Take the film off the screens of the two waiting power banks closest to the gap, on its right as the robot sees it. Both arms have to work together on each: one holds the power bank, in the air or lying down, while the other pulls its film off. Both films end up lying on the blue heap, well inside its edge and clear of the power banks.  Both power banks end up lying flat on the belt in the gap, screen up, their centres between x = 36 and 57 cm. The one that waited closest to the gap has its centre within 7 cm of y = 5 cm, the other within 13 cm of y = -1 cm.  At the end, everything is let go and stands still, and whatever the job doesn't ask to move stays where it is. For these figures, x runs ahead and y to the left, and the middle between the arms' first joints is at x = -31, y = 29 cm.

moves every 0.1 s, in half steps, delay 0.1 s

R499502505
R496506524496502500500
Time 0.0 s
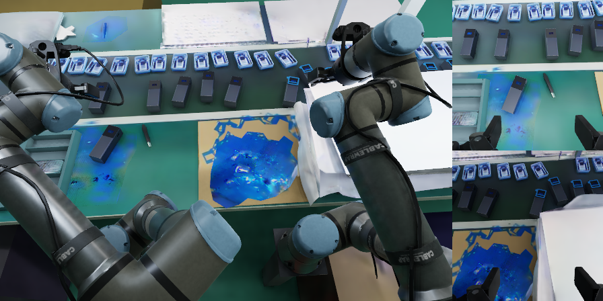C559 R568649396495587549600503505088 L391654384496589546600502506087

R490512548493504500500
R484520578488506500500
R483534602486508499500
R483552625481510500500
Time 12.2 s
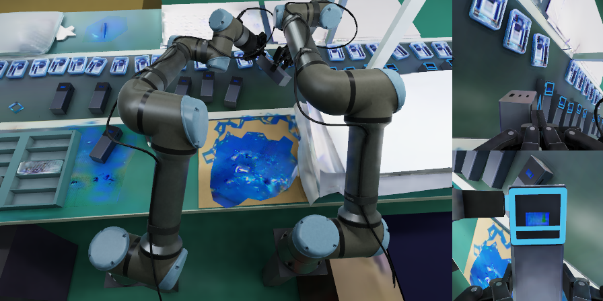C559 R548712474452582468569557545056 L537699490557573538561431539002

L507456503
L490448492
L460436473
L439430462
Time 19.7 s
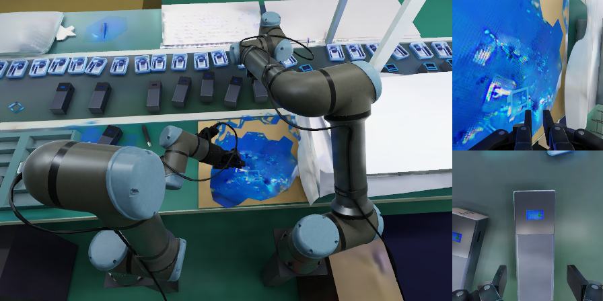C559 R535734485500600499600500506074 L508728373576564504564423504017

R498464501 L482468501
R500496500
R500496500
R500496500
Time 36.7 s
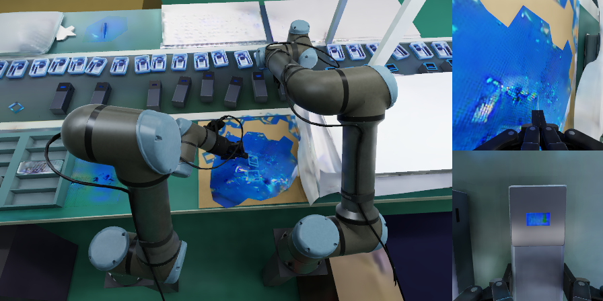C559 R565749487500600500600500506056 L516743389576564505564424504002

R501506497499500498518 L500500500500500500516
R501506497499500498511
R500504500
R500504500
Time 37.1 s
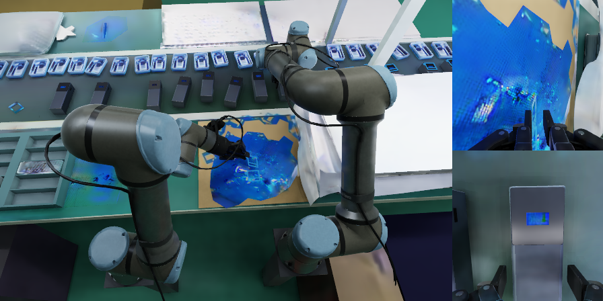C559 R565749487501600500600499506074 L516743389576564505564424504017

R500504500
R501504497
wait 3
R500460500 L478464499
R500420500 L457430498
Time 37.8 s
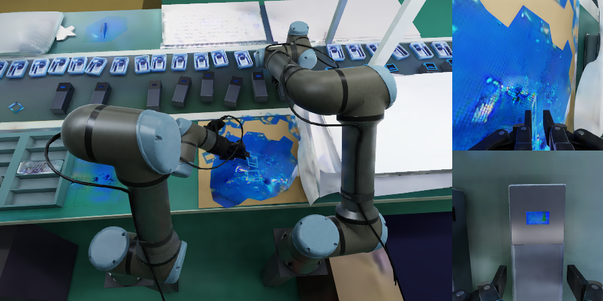C559 R565746487501600500600499506074 L514740389576564504564424504017

R499386503 L439396495
R499384503 L438394494
R499424503 L460428496
R500464500 L483468499
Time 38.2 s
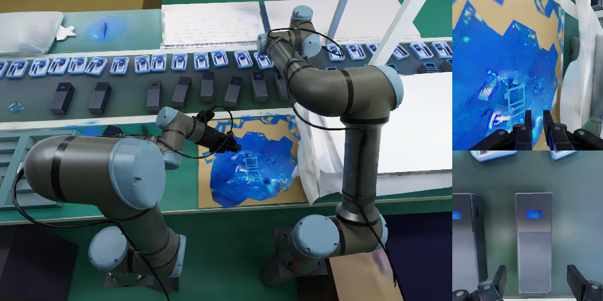C559 R565730487501600500600499506074 L505724388576564505564424504017

R500496500
hold
hold
hold
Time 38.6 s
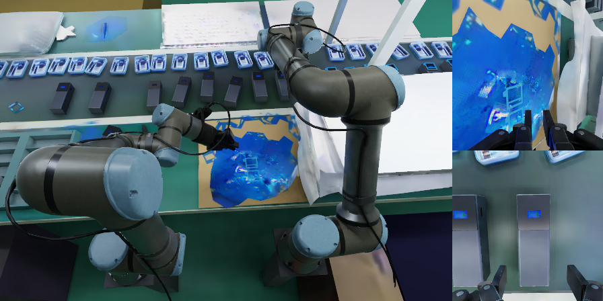C559 R565730487501600500600499506074 L505724388576564505564424504017

hold
hold
hold
hold
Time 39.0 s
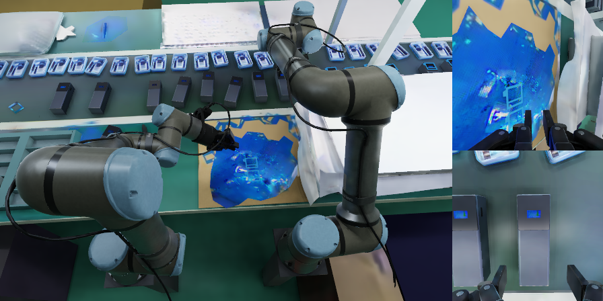C559 R565730487501600500600499506074 L505724388576564505564424504017

hold
hold
hold
hold
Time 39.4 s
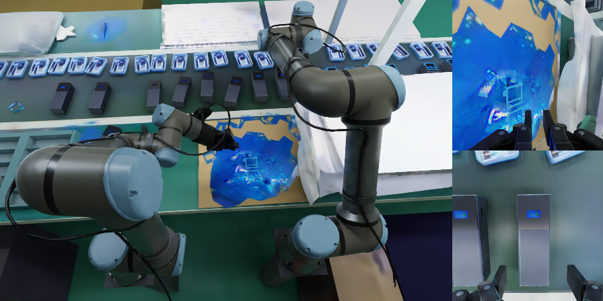C559 R565729487501600500600499506074 L505724388576564505564424504017

done
